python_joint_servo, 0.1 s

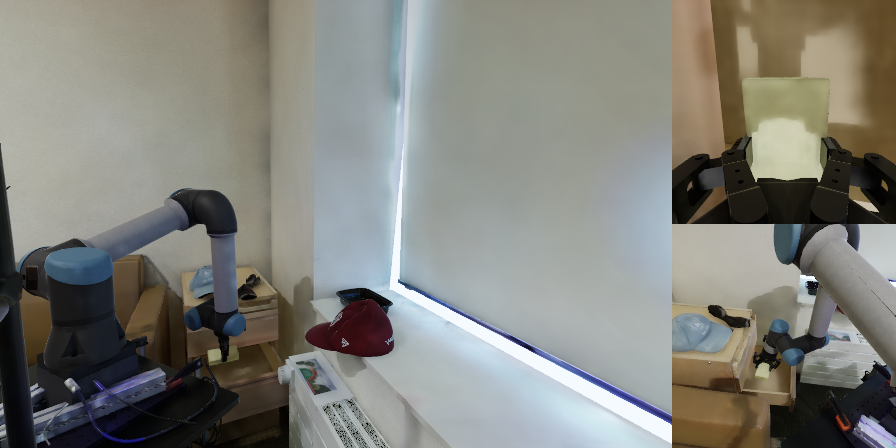R joints -183 -19 107 -186 -78 35, 558 161 -182, 15 21 -97, -58 -77 -26, 54. Camera -388 -829 530, 88 45 -13, 45 -89 2
arm.servo_j([-3.190, -0.335, 1.867, -3.247, -1.355, 0.610])
arm.gripper.move(0.054)

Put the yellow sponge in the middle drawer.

arm.servo_j([-3.175, -0.177, 1.764, -3.306, -1.360, 0.626])
arm.gripper.move(0.014)
